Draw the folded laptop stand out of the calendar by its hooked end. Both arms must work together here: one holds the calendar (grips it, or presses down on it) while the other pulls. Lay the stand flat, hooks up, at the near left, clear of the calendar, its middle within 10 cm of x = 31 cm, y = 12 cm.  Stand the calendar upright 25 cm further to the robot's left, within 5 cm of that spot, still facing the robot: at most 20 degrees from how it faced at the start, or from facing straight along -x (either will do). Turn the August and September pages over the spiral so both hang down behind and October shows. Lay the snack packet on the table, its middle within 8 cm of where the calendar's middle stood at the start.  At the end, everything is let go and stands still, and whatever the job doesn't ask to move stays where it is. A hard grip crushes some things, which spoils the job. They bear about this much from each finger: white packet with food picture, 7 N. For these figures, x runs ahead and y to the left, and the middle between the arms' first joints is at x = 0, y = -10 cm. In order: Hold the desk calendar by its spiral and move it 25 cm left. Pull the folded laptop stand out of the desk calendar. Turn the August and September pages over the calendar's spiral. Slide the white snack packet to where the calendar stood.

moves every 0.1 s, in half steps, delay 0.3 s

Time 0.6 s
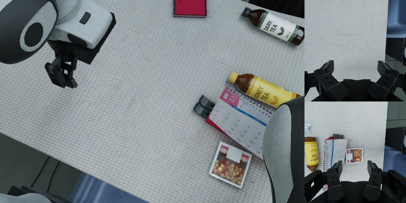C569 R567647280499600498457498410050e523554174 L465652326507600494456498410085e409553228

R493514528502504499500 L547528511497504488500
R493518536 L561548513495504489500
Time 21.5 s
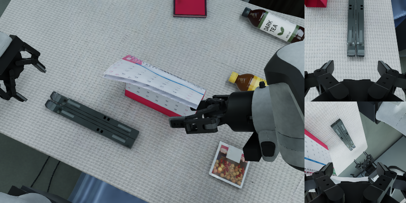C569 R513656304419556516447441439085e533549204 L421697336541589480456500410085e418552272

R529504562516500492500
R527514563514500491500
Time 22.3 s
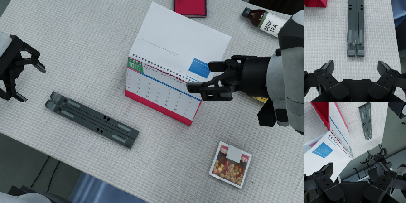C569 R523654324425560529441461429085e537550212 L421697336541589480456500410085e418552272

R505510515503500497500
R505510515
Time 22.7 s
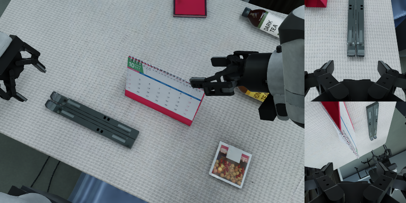C569 R525658328426560530441464428085e539551217 L421697336541589480456500410085e418552272

R505510515
R502506510
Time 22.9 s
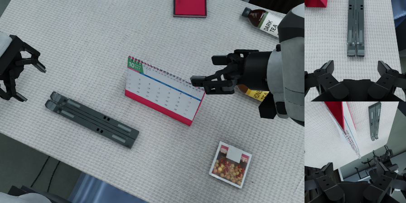C569 R525658329426560531441464428085e540552218 L421697336541589480456500410085e418552272

R500502504
hold
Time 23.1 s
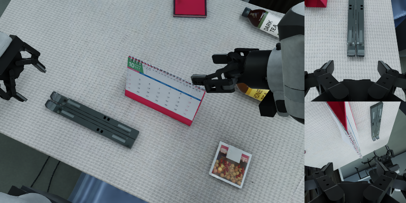C569 R526659330426560531441465427085e541552219 L421697336541589480456500410085e418552272

hold
R512508488506486493460
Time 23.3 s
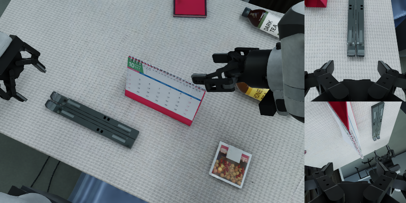C569 R526660331426560531441465427085e541552220 L421697336541589480456500410085e418552272

R522516472509472487460
R531520463508468485460
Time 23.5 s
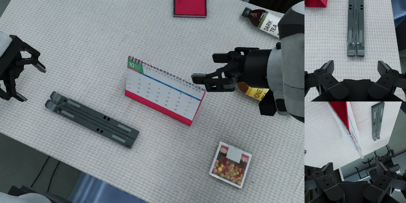C569 R526660331426560531441465427085e541552220 L421697336541589480456500410085e418552272

R531520468509468487470
R527520468509466487479
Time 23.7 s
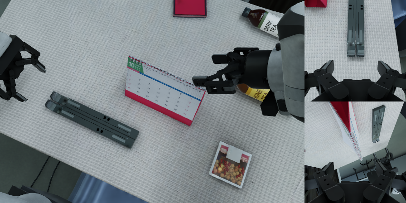C569 R527661329427562528445470422077e541552220 L421697336541589480456500410085e418552272

R527520468509466487489
R529522467508468485500
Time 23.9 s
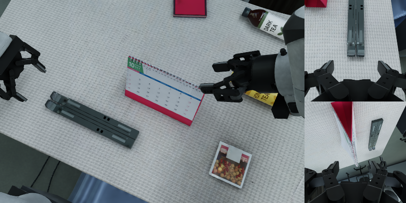C569 R531663325427565522453476415058e542552220 L421697336541589480456500410085e418552272

R526522466508468485500
R523526463508466485500
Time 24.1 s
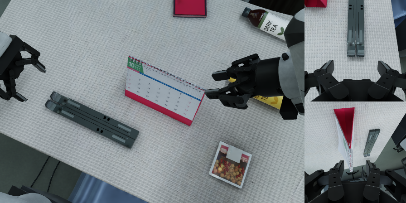C569 R533665321428568515463481409043e543553221 L421697336541589480456500410085e418552272

R523528463509468487500
R522530461509468487500
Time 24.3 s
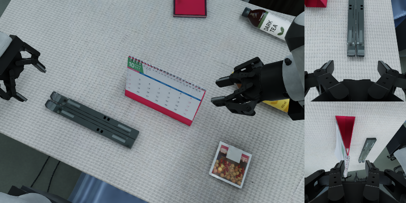C569 R536667318430571509473486405042e544553221 L421697336541589480456500410085e418552272

R520530462508468485500
R514528465508468485500
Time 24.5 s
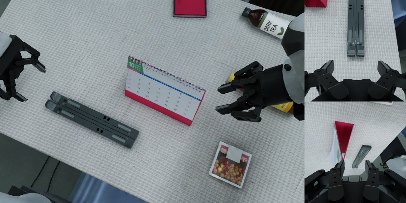C569 R538670314433574503485491402042e544553221 L421697336541589480456500410085e418552272

R511528466510468484500
R508528465510468484500
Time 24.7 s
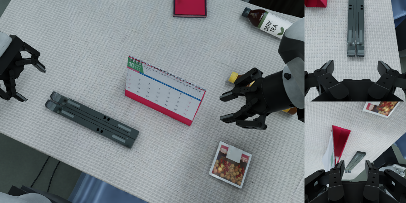C569 R540673310437577498497495400042e544553221 L421697336541589480456500410085e418552272

R508530465510468484500
R508530465510468484500
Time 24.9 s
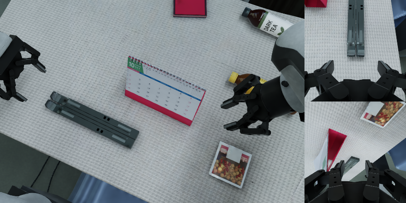C569 R542676306441581494509499400042e544553221 L421697336541589480456500410085e418552272

R508532465510468484500
R506534462510468484500
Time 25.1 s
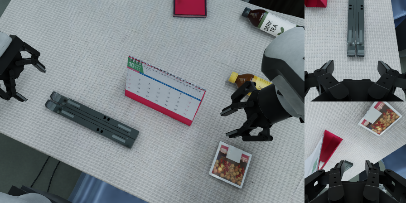C569 R543678303447584490521502402042e543552220 L421697336541589480456500410085e418552272

R505534463510468484500
R505534463510468484500
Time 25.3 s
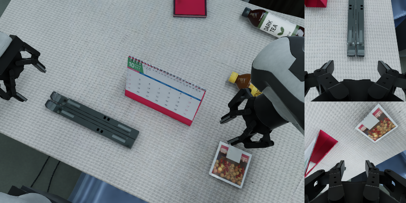C569 R543682299453587487533504406042e542552219 L421697336541589480456500410085e418552272

R505534464510468484500
R505534464511468486500
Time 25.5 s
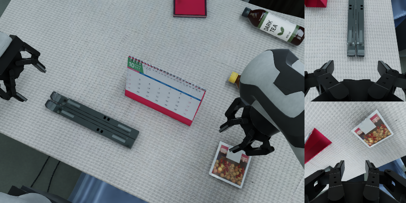C569 R544685295459590485544506410042e540551217 L421697336541589480456500410085e418552272

R505536463511468486500
R505534463510468484500
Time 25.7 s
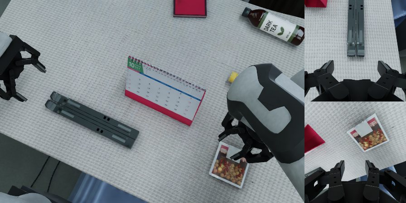C569 R544689291466593484555506417042e539551216 L421697336541589480456500410085e418552272

R505534463510468484500
R504518480507482490500
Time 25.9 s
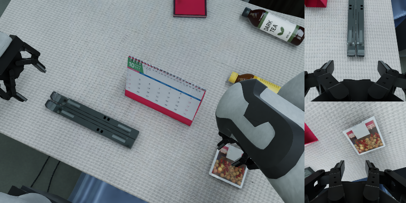C569 R545692287472595484565507424042e538551215 L421697336541589480456500410085e418552272

R505516482507484492500
R504516485507480490500
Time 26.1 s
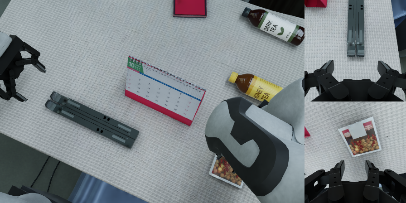C569 R545696283479597485574505433042e537551214 L421697336541589480456500410085e418552272

R502524475506480489500
R500514487504488494500
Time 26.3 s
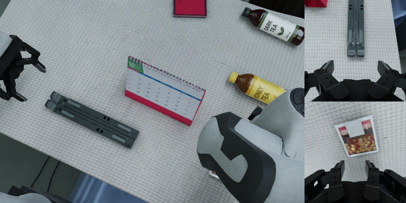C569 R546698281483597486579505438042e536550213 L421697336541589480456500410085e418552272

R504506494505492496500
R504506494505490496500
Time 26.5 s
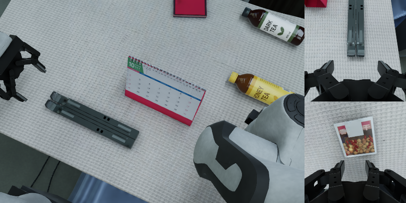C569 R546700279487598487583503444042e536550213 L421697336541589480456500410085e418552272

R501512488504490494500
R499512489502490495500
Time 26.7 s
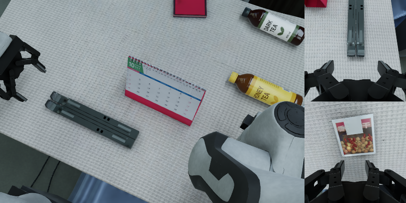C569 R546701277489599487585502448042e535550212 L421697336541589480456500410085e418552272

R501510493503490497500
R501510493505490496500
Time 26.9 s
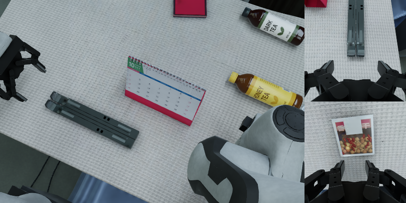C569 R546702276491599488587502451042e535550212 L421697336541589480456500410085e418552272

R501510493505492496500
R498504496
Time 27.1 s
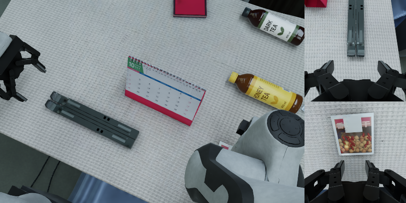C569 R546703275493599489589501454042e535550212 L421697336541589480456500410085e418552272

hold
R500498504
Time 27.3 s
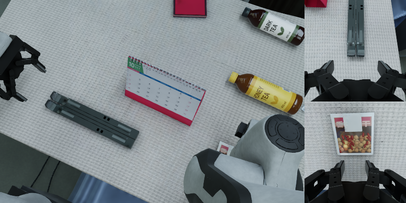C569 R547704274495599490590500457042e535550212 L421697336541589480456500410085e418552272

hold
hold
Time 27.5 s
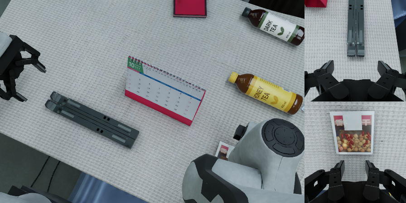C569 R546705274496599491591500458042e535550212 L421697336541589480456500410085e418552272

R491526491
R485552478
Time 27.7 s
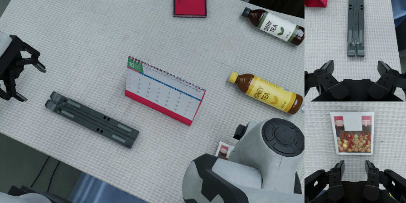C569 R547704274496599491591500458042e535550212 L421697336541589480456500410085e418552272

R487560482
R498548496
R510520517
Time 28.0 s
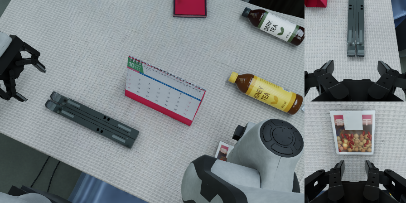C569 R545707273496599490591500458042e536551215 L421697336541589480456500410085e418552272

R514508525
R519498540
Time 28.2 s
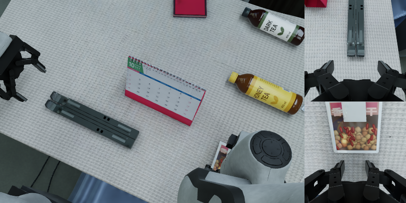C569 R544713271496599490591500458042e539553222 L421697336541589480456500410085e418552272

R521500545
R527504554
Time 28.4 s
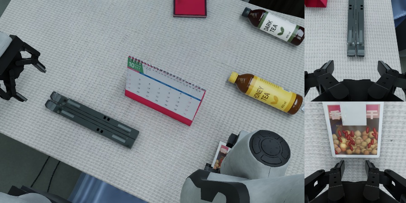C569 R545715272496599491591500458042e541554225 L421697336541589480456500410085e418552272

R525504550
R522502543
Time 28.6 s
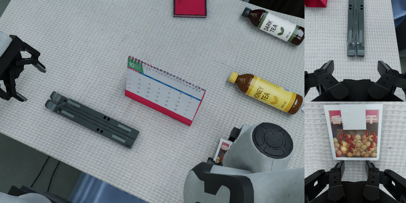C569 R547714277496600491591500458042e542554227 L421697336541589480456500410085e418552272

R510502522
R508502518
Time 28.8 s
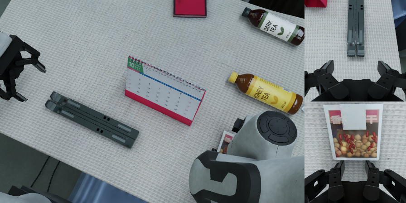C569 R549715282496600491591500458042e544556229 L421697336541589480456500410085e418552272

R511502519
R514502525
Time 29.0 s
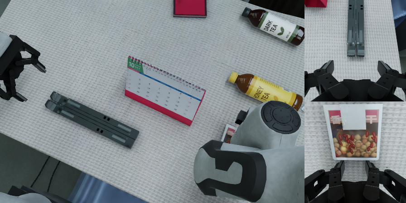C569 R551715286496599491591500458042e545556231 L421697336541589480456500410085e418552272

R510504517
R507502515
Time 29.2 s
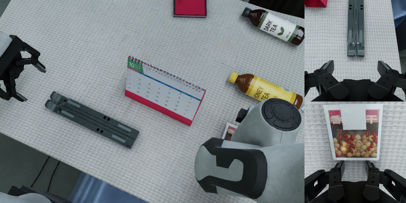C569 R552715287496599491591500458042e546557232 L421697336541589480456500410085e418552272

R509500514
R509502514
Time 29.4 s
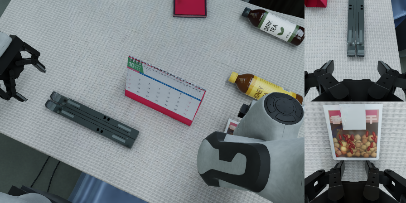C569 R553715290496599491591500458042e546557233 L421697336541589480456500410085e418552272

R509504514
R507504510
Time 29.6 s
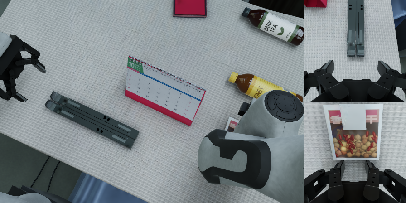C569 R553715291496599491591500458042e547558234 L421697336541589480456500410085e418552272

R505502506
hold
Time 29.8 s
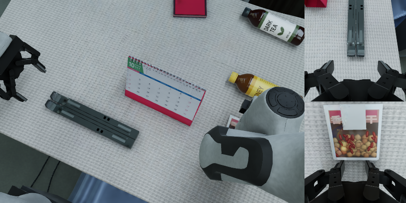C569 R554715292496599491591500458042e547558234 L421697336541589480456500410085e418552272

hold
hold
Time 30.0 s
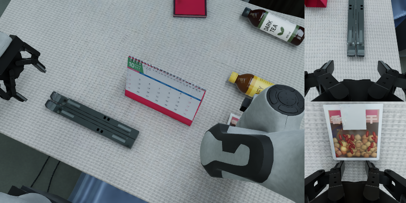C569 R554715293496599491591500458042e547559235 L421697336541589480456500410085e418552272

R498482492498500501540
R495462485498500501540
R492434484500500500540
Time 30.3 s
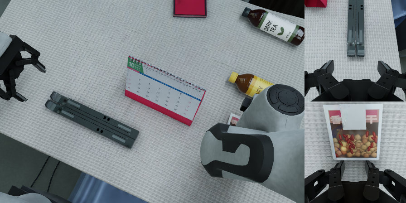C569 R554715293496599491591500458042e547558235 L421697336541589480456500410085e418552272

R491426485502500499531
R495422489501500502522
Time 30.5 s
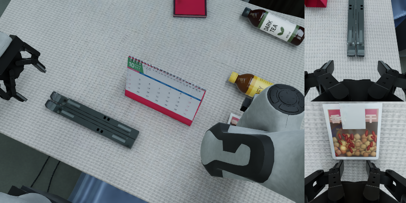C569 R555713293496599490591500458049e547557233 L421697336541589480456500410085e418552272

R497418493499500503513
R498450496
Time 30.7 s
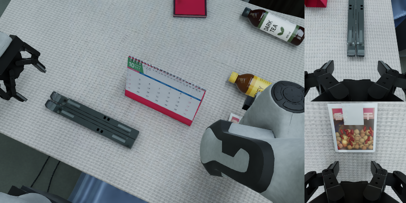C569 R554706291496599490591499458067e543554226 L421697336541589480456500410085e418552272

R497484499
R497512499
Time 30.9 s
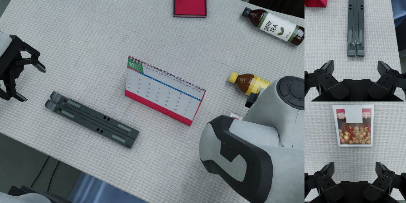C569 R554698291496599490591500458083e539552218 L421697336541589480456500410085e418552272

R500506500
hold
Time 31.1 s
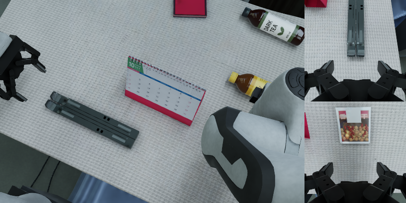C569 R553693290496599490591500458085e536550213 L421697336541589480456500410085e418552272

hold
hold
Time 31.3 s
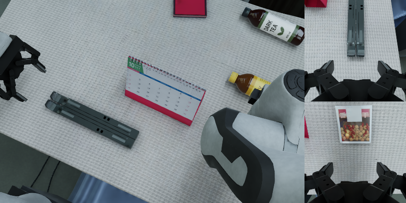C569 R553694290495599490591500458085e537551214 L421697336541589480456500410085e418552272

hold
hold
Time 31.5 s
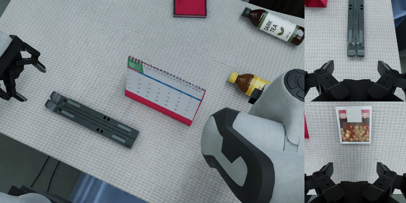C569 R553694290496599490591500458085e537551214 L421697336541589480456500410085e418552272

hold
hold
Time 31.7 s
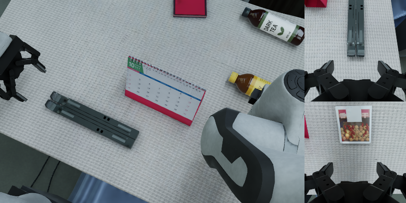C569 R553694290496599490591500458085e537551214 L421697336541589480456500410085e418552272

hold
hold
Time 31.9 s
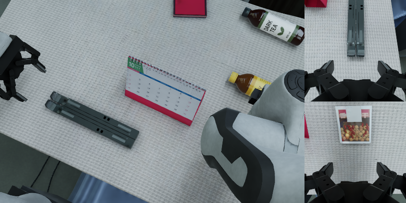C569 R553694290495599490591500458085e537551214 L421697336541589480456500410085e418552272

hold
hold
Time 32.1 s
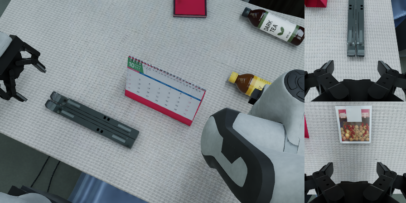C569 R553694290495599490591500458085e537551214 L421697336541589480456500410085e418552272

hold
hold
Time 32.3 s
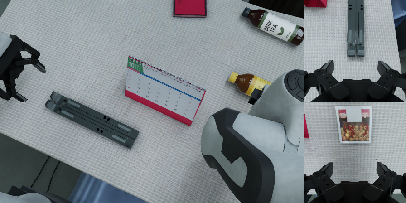C569 R553694290495599490591500458085e537551214 L421697336541589480456500410085e418552272

hold
hold
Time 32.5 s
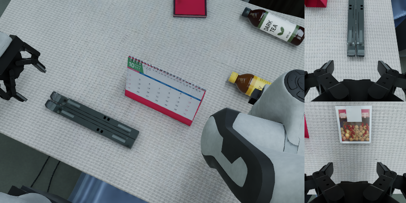C569 R553694290495599490591500458085e537551214 L421697336541589480456500410085e418552272

hold
hold
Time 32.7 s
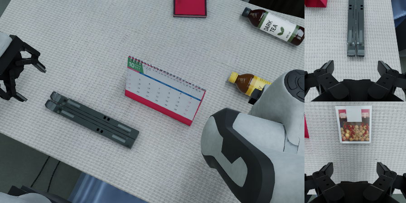C569 R553694290495599490591500458085e537551214 L421697336541589480456500410085e418552272

done
